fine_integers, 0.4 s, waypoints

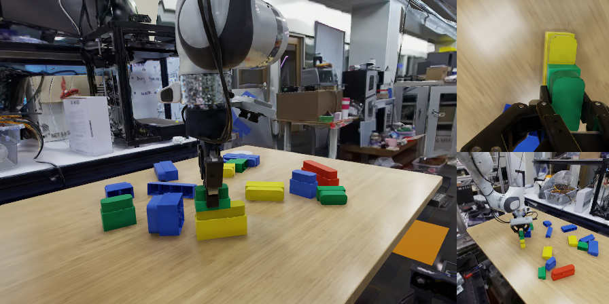R 511 215 77, -1 -1 -100, -91 41 0, 31. Camera 82 481 275, 79 -57 -22, -59 -81 -2
51058,21533,7694,17025,-26284,73,3125

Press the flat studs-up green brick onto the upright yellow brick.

51058,21533,6094,17060,-26314,-48,4
